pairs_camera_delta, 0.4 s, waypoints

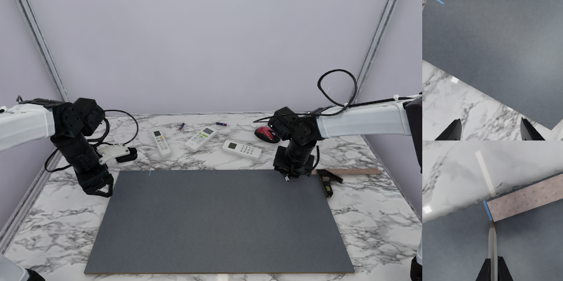R 229 102 807, 2 55 83, 94 28 -21, 7. L -275 116 689, 15 69 71, 54 55 -64, 55. Camera 656, -1 -76 -65

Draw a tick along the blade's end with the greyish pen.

R: position x=-3 y=-18 z=-12 rotation rx=+2.3 ry=-4.1 rz=-2.8 grip=-7 | L: position x=+0 y=+0 z=+0 rotation rx=-0.1 ry=-0.1 rz=-0.1 grip=+1
